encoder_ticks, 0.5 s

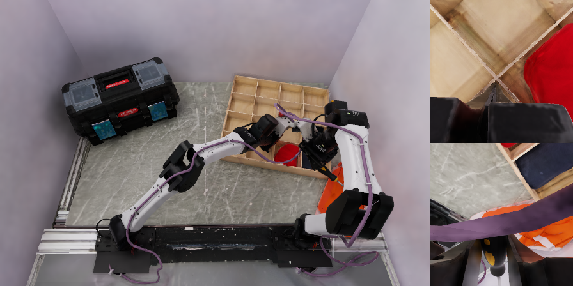R joints -10 78 75 -81 -8 -51, 213 -346 171, 11 12 -99, 66 -75 -1, 27. L joints -55 149 127 -17 0 0, 378 -243 36, 44 -65 -62, -83 -56 0, 0. Camera -178 11 956, 52 -2 -86, -1 -100 1
1939,2940,2898,1124,1960,1473,27,1418,3745,3494,1860,2052,2051,0

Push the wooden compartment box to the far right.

1939,2940,2898,1124,1960,1473,0,1418,3742,3496,1849,2044,2048,0
